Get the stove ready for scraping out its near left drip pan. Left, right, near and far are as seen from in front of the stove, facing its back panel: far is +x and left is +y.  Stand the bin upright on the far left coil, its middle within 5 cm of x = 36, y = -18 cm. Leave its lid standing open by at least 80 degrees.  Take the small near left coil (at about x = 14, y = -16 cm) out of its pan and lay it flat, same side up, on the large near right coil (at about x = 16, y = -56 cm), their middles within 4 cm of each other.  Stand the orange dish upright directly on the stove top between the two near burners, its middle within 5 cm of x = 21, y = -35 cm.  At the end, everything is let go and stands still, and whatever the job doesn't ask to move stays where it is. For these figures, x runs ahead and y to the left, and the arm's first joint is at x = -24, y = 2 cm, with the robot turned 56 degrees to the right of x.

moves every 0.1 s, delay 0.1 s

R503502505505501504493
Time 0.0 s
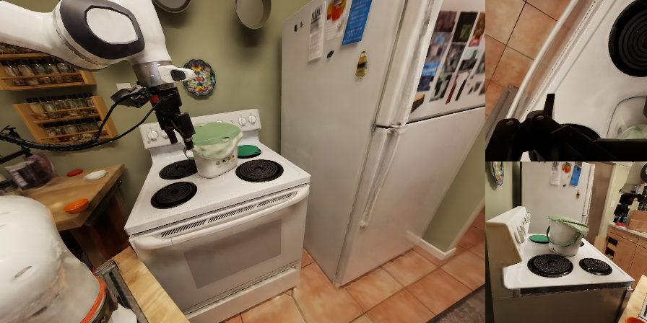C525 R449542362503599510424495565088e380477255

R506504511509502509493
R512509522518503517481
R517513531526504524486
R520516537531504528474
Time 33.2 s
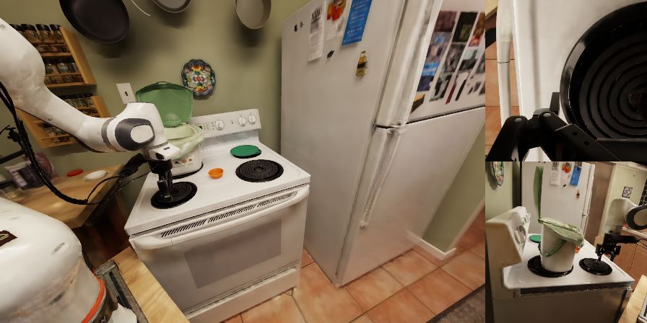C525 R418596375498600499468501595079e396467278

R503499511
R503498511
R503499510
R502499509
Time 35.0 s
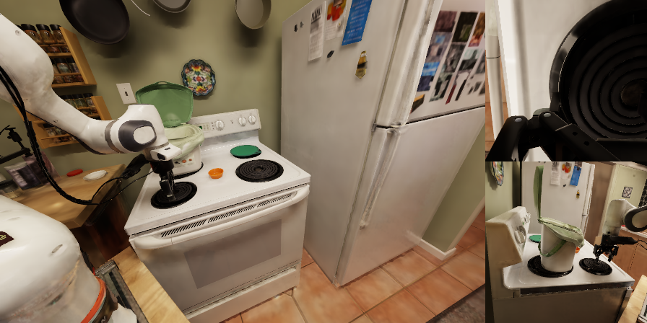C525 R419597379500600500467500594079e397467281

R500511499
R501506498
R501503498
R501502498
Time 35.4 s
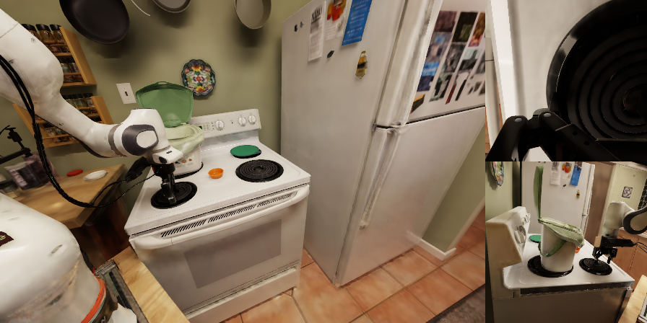C525 R418600379500600499467500594079e398467285

R501502498
R500502498
R500501498
hold
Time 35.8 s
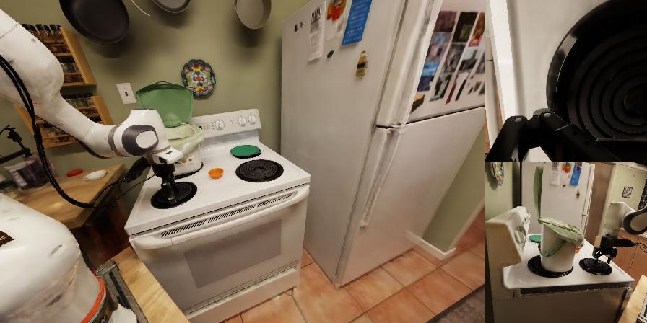C525 R418600379500600500467500595079e398467285

hold
R500499499500500500460
R500499499500500500460
R500499499500499500460
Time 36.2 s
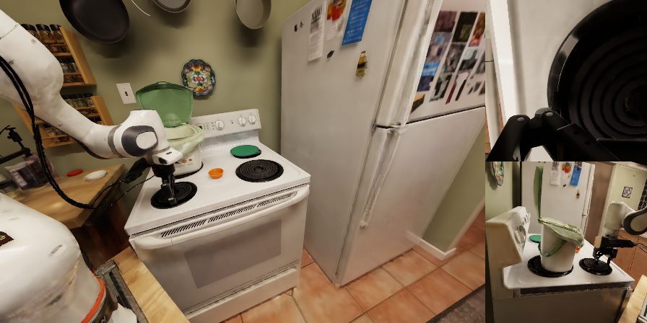C525 R418601379500600500468500595071e398467285

R500499500500499500460
R499500498500499500460
R498500498499499501460
R498500498499499501460
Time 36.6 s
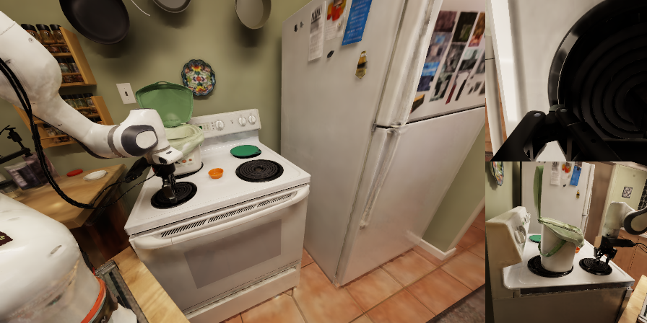C525 R419600379501600500468500595057e398467284

R498500498
R498500498
R498500498
R498500498
R498500498
R498500498
R498500498
R498500498
R498500498
R498500498
R498500498
R498500498
R498496498497499498490
R497492499494499496490
R497487499491499493490
R496483500489499491490
R496481501487499489490
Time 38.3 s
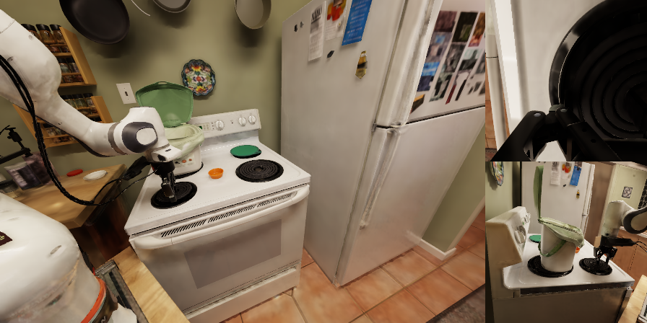C525 R419598379503600496468504595057e397467285

R496480502487499489490
R495480502487499489490
R495480503487499489490
R496481502488499490490
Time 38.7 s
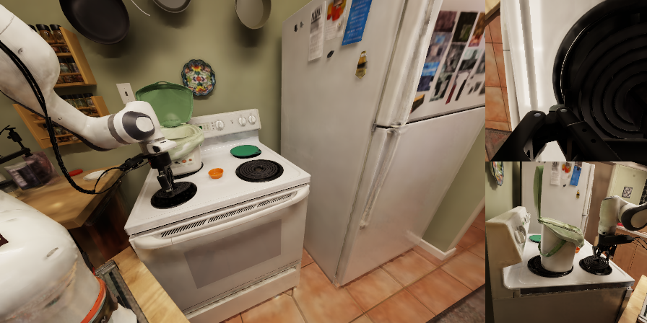C525 R418594379513598485469518594057e397467288

R497482501489499491490
R500486498492499493490
R502489494494499496490
R505490490496499497490
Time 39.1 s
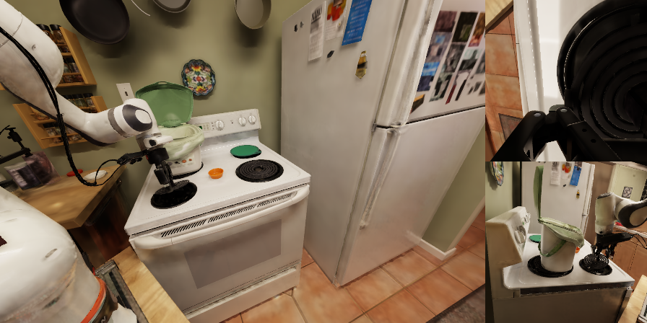C525 R418590380520595478471527592057e397467291

R508490487497499497490
R514487482498499498490
R519483484
R534473497509500503490
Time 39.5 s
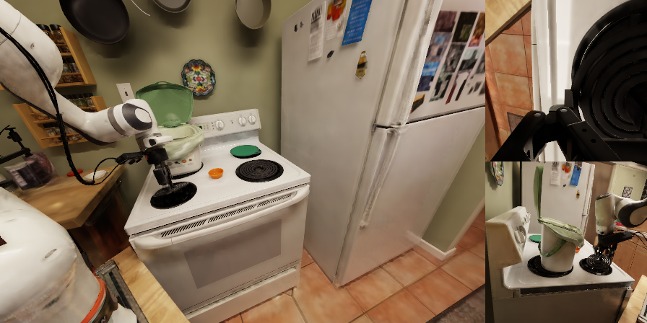C525 R419589376521594472470533589057e397467290

R547465507516501509490
R563466522519502511490
R574470535521502512490
R581482543517502509490
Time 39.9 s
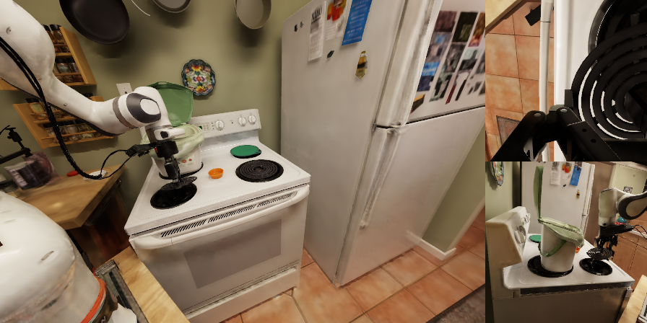C525 R433582375513597480467523591057e397467284

R582491550514502507490
R584499556511502505490
R585504561509502505490
R587506563508502505490
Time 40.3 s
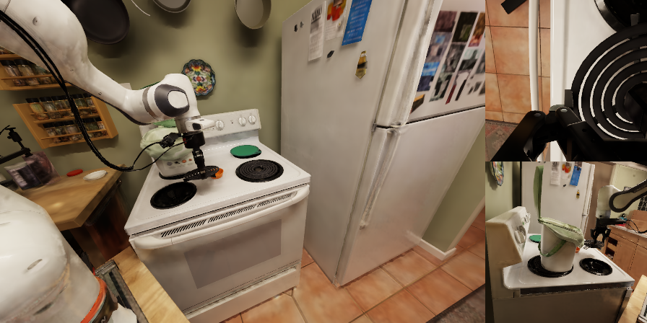C525 R456579383506599491465511593057e403467290

R589507564508502505490
R591508564508503504490
R592509563508503503490
R592511563506503501490
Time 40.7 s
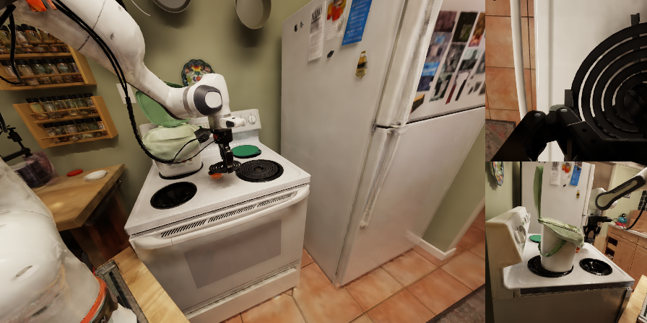C525 R479581396501600495465505594057e417470306

R591512562505502501490
R581517557504502501490
R572521551503502501490
R552526540503502501490
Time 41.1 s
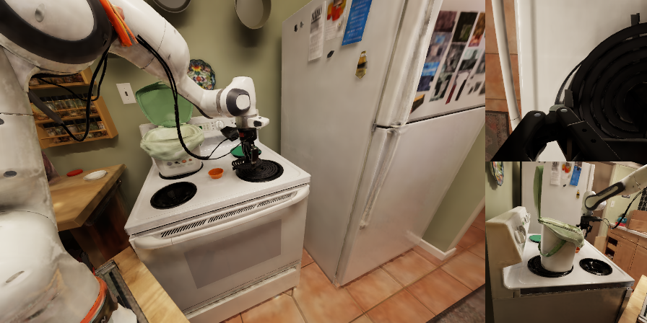C525 R502585408501600497465503594057e431479321

R536529531503503501490
R521525522503503500490
R514519517504503500490
R511509515504503499490
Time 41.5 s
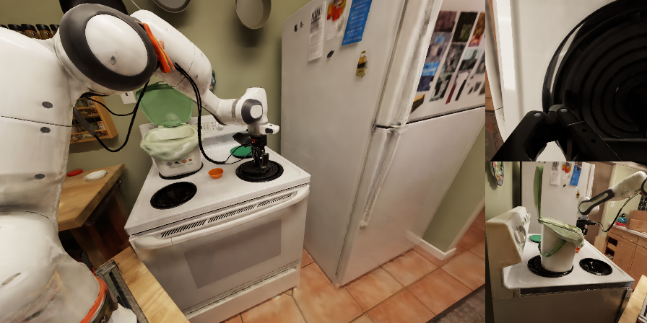C525 R510595414499600496465504594057e439487329

R510503513505503499490
R510502512505503499490
R510502512505503499490
R510502512504503499490
R510502512504503499490
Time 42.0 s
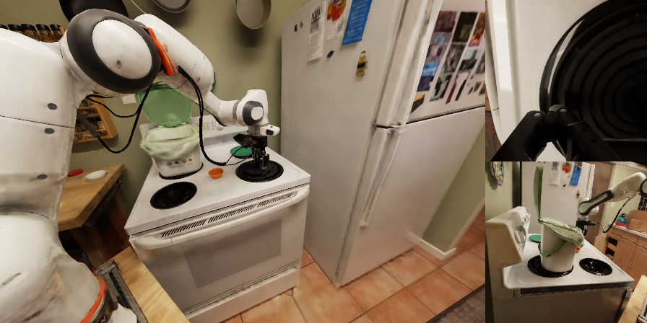C525 R511596414499600496465503594057e440488330

R509502510504502499519
R507501508503502499519
R504500504502501499519
R501499501501501500513
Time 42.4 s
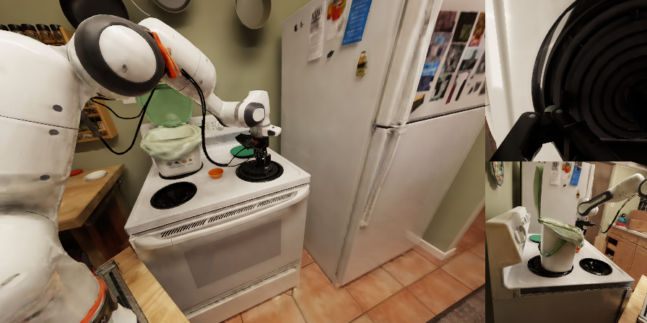C525 R513596417500600500467500594068e441489331

R498501499
R497501498
R497502498
R497502498
R497502498
R497501498
R497501499
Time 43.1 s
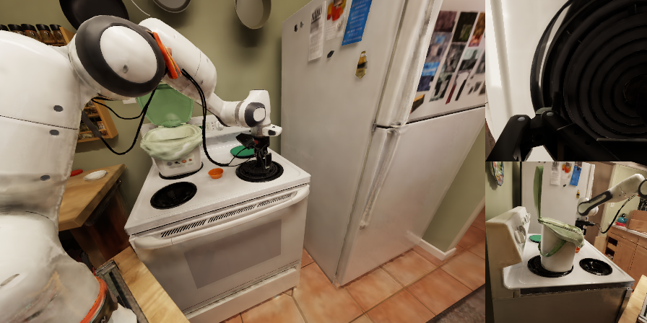C525 R514596418500600500467500594076e441489331

R498500499
hold
hold
hold
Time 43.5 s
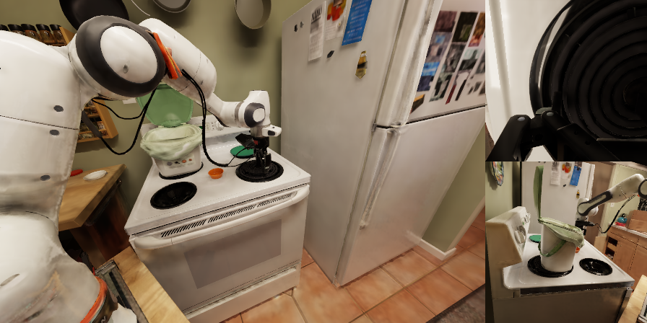C525 R513596417500600500467500594076e441489331

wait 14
R500491499
R500482499
R499465498
R497451496
R495443494
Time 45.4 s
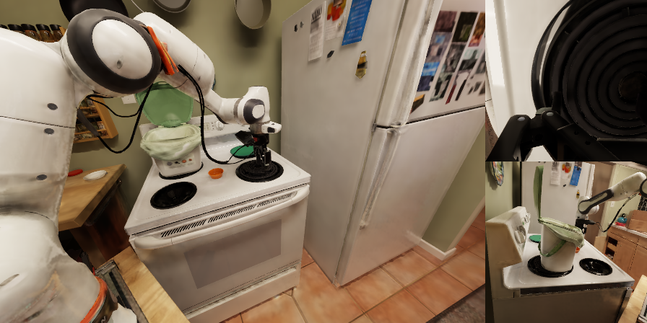C525 R513591417500600501467499594076e440487329

R494440493
R495451494
R496463495
R498480497
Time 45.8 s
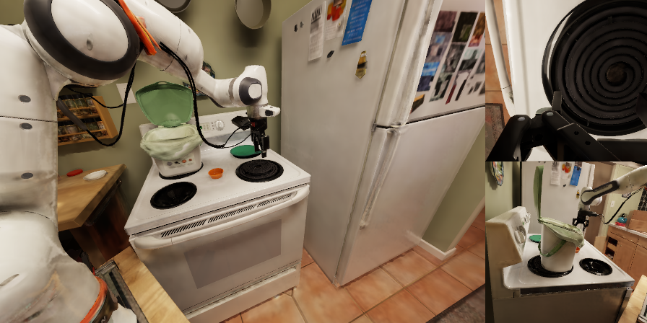C525 R512576416501600502467499594076e436483325

R500492499
hold
R501501501
R502501501
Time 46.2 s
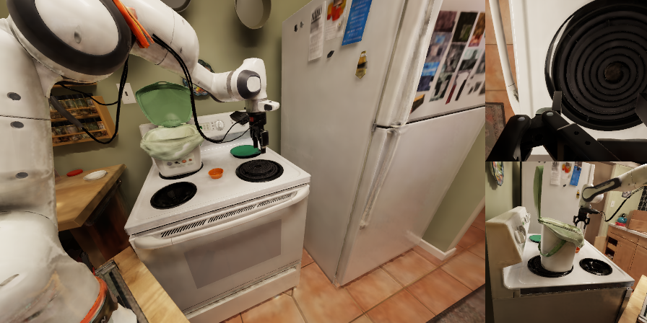C525 R511571415501600502467499594076e434481323

R503501502
R503501504
R504502504
R503502503
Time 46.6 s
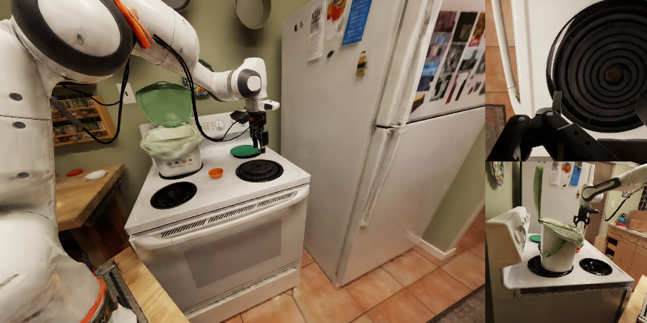C525 R511570415500600500467500594076e435481323

R502502502
hold
hold
hold
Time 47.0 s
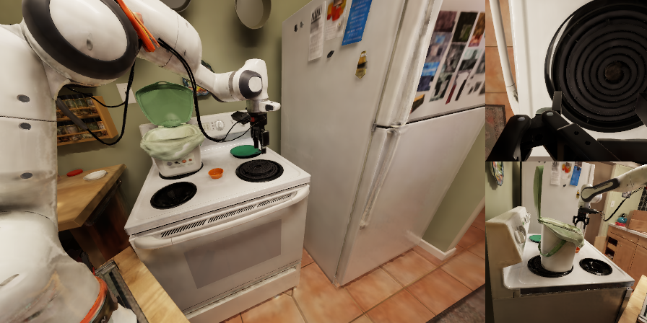C525 R511571415500600500467500594076e436482325

R499498499
hold
hold
hold
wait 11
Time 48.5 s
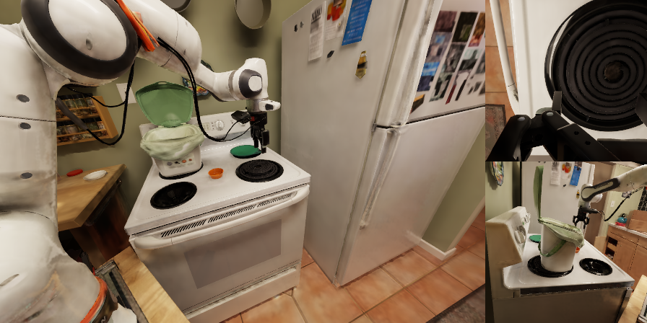C525 R511571416500600500467500594076e436482324

hold
hold
hold
hold
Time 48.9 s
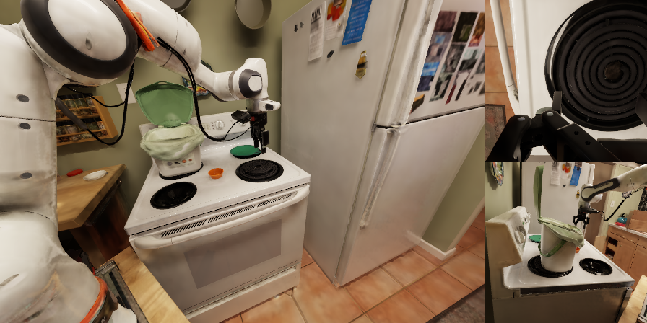C525 R511571415500600500467500595076e436482324

hold
hold
hold
hold
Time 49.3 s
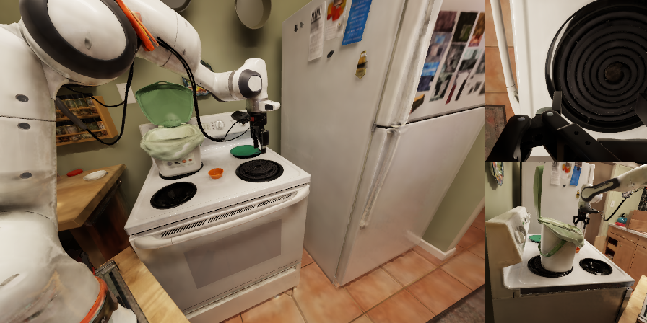C525 R511571415500600500467500594076e435482324

hold
hold
hold
hold
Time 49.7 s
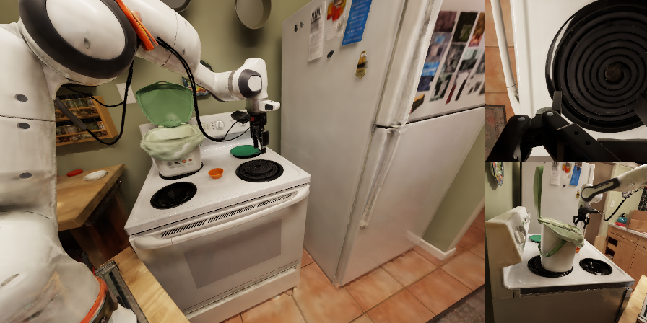C525 R511571415500600500467500594076e435482324

done
